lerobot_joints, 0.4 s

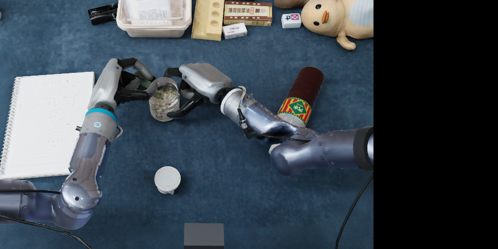R joints 59 -117 14 -47 -76 42 18, 438 68 39, -17 80 -58, 98 21 0, 63, tips 15 76 130, 17 128 151, -9 77 98, -18 85 79, -40 99 86. L joints -30 -110 -22 -91 50 72 1, 436 104 114, 40 -86 -30, 90 44 -6, 15, tips -19 92 102, -2 112 135, 9 86 83, 29 82 79, 45 94 67. Camera -1 9 716, 49 3 -87, 5 -100 -1
{"right_j1.pos": 58.8, "right_j2.pos": -116.8, "right_j3.pos": 13.7, "right_j4.pos": -47.2, "right_j5.pos": -76.4, "right_j6.pos": 42.1, "right_j7.pos": 18.3, "right_grip.pos": 64, "right_thumb_x.pos": 15.1, "right_thumb_y.pos": 76.3, "right_thumb_z.pos": 129.6, "right_index_x.pos": 16.8, "right_index_y.pos": 127.7, "right_index_z.pos": 150.7, "right_middle_x.pos": -8.5, "right_middle_y.pos": 77.0, "right_middle_z.pos": 97.6, "right_ring_x.pos": -17.7, "right_ring_y.pos": 85.2, "right_ring_z.pos": 78.6, "right_little_x.pos": -40.4, "right_little_y.pos": 98.9, "right_little_z.pos": 85.6, "left_j1.pos": -29.6, "left_j2.pos": -109.9, "left_j3.pos": -21.7, "left_j4.pos": -90.9, "left_j5.pos": 50.0, "left_j6.pos": 71.8, "left_j7.pos": 0.7, "left_grip.pos": 15, "left_thumb_x.pos": -18.8, "left_thumb_y.pos": 92.2, "left_thumb_z.pos": 102.0, "left_index_x.pos": -2.1, "left_index_y.pos": 111.9, "left_index_z.pos": 134.6, "left_middle_x.pos": 9.1, "left_middle_y.pos": 86.2, "left_middle_z.pos": 82.8, "left_ring_x.pos": 29.2, "left_ring_y.pos": 81.8, "left_ring_z.pos": 78.6, "left_little_x.pos": 44.9, "left_little_y.pos": 94.1, "left_little_z.pos": 66.9}

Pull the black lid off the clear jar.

{"right_j1.pos": 52.7, "right_j2.pos": -110.3, "right_j3.pos": 10.1, "right_j4.pos": -54.7, "right_j5.pos": -79.8, "right_j6.pos": 45.6, "right_j7.pos": 19.8, "right_grip.pos": 19, "right_thumb_x.pos": 15.1, "right_thumb_y.pos": 76.3, "right_thumb_z.pos": 129.7, "right_index_x.pos": 16.8, "right_index_y.pos": 127.7, "right_index_z.pos": 150.7, "right_middle_x.pos": -8.5, "right_middle_y.pos": 77.0, "right_middle_z.pos": 97.6, "right_ring_x.pos": -17.7, "right_ring_y.pos": 85.2, "right_ring_z.pos": 78.6, "right_little_x.pos": -40.4, "right_little_y.pos": 98.9, "right_little_z.pos": 85.6, "left_j1.pos": -43.4, "left_j2.pos": -115.7, "left_j3.pos": -48.8, "left_j4.pos": -91.9, "left_j5.pos": 11.1, "left_j6.pos": 89.0, "left_j7.pos": 26.8, "left_grip.pos": 70, "left_thumb_x.pos": -17.5, "left_thumb_y.pos": 80.5, "left_thumb_z.pos": 121.7, "left_index_x.pos": -5.8, "left_index_y.pos": 136.1, "left_index_z.pos": 142.2, "left_middle_x.pos": 9.1, "left_middle_y.pos": 86.2, "left_middle_z.pos": 82.8, "left_ring_x.pos": 29.2, "left_ring_y.pos": 81.8, "left_ring_z.pos": 78.6, "left_little_x.pos": 44.9, "left_little_y.pos": 94.1, "left_little_z.pos": 66.9}
